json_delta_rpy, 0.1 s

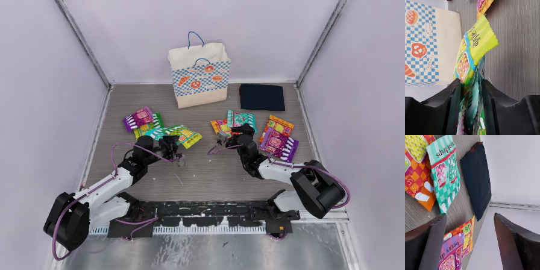R 342 -188 130, 94 14 -32, 35 -23 91, 60. L 276 109 160, 55 -76 -34, -54 -1 -84, 26. Camera -165 -12 972, 50 1 -87, 0 -100 -2

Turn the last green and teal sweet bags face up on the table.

{"right": {"position": {"x": -1.2, "y": 0.1, "z": 13.6}, "rotation": {"roll": 2.4, "pitch": 0.4, "yaw": -0.7}}, "left": {"position": {"x": -0.5, "y": 1.5, "z": -9.8}, "rotation": {"roll": 2.3, "pitch": -1.3, "yaw": 1.0}, "grip": 0.00}}
